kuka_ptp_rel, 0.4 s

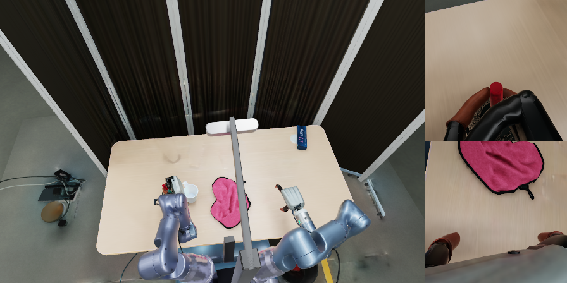R joints 22 -75 -17 -108 -75 96 -32, 311 -285 183, 28 43 -86, 93 9 35, 95, tips -9 76 138, -12 158 142, -21 86 87, -36 86 75, -51 88 65. L joints -87 -115 22 -84 -18 104 81, 432 293 160, 22 67 -71, 95 -30 1, 12, tips 22 95 109, 45 111 134, 39 78 83, 51 81 67, 66 79 55. Camera -162 50 1397, 57 -2 -82, -7 -100 -3

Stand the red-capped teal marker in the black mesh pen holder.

R: GRIP(99.0)
L: PTP_REL {A1 5.05, A2 -4.12, A3 0.00, A4 8.83, A5 3.51, A6 -2.75, A7 2.67}
L: GRIP(0.0)
